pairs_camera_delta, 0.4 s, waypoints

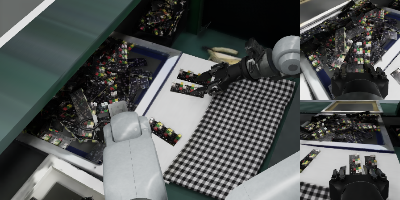R 139 -42 1144, -74 25 62, 27 -74 62, 54. L -116 79 1054, -27 -1 96, 93 -25 26, 53. Camera 889, 0 -64 -77

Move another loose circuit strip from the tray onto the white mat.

R: position x=+2 y=-5 z=-6 rotation rx=+0.1 ry=+0.0 rz=-0.1 grip=+1 | L: position x=-1 y=+2 z=+6 rotation rx=+0.0 ry=+0.0 rz=+0.0 grip=+1
